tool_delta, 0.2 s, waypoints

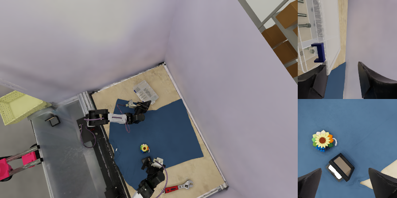R 26 1173 -190, 14 77 62, 94 9 -32, 89. L -6 1219 262, 36 26 90, 26 -95 17, 51. Camera 1313, 0 97 23, 100 0 0

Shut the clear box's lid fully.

R500500500500500500500 L499487495499498498499
